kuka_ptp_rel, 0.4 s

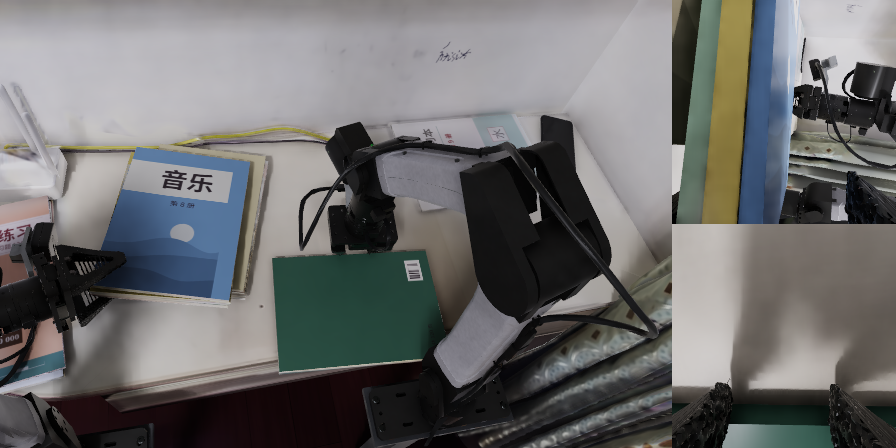R joints 16 95 51 -42 1 19, 267 -178 19, 7 0 -100, -7 -100 0, 50. L joints 26 92 31 -44 77 14, 225 175 101, 37 -91 -21, 9 -19 98, 63. Camera -112 12 746, 50 -20 -85, -18 -98 12

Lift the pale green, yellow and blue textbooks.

R: PTP_REL {A1 0.05, A2 0.11, A3 0.05, A4 0.03, A5 -0.01, A6 0.01}
L: PTP_REL {A1 -0.09, A2 -0.11, A3 -0.08, A4 0.60, A5 -0.04, A6 -0.68}
L: GRIP(62.1)
